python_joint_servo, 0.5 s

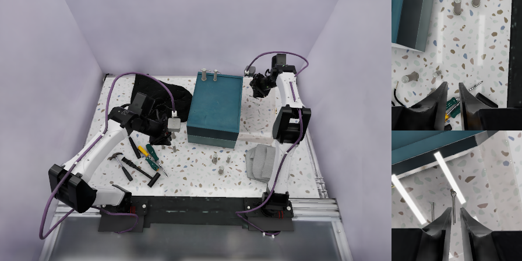R joints -5 134 128 -62 -31 -64, 529 -287 118, 36 48 -80, 88 -45 12, 13. L joints -26 75 70 -59 39 52, 217 106 202, 3 -71 -70, -100 -4 0, 14. Camera -184 -15 979, 50 2 -87, 2 -100 -1
right.servo_j([-0.080, 2.342, 2.228, -1.080, -0.535, -1.114])
right.gripper.move(0.013)
left.servo_j([-0.455, 1.316, 1.223, -1.023, 0.675, 0.915])
left.gripper.move(0.014)

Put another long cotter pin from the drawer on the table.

right.servo_j([-0.086, 2.319, 2.122, -1.002, -0.540, -1.120])
left.gripper.move(0.013)
